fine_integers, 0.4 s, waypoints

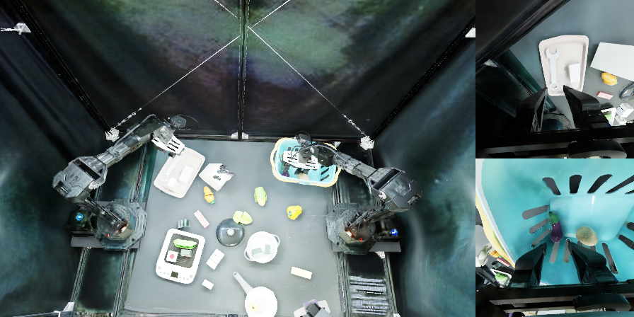R 223 -222 77, 0 26 -97, -13 -96 -25, 44. L 271 282 127, 0 0 -100, -48 -88 0, 32. Camera -242 4 1248, 41 0 -91, 1 -100 1
22319,-22194,7680,-28770,1877,181,4409,27118,28156,12741,30412,-7830,46,3182

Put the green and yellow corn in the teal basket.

17849,-16006,16388,-29853,-475,-193,4648,27110,28161,12723,30418,-7810,59,3166
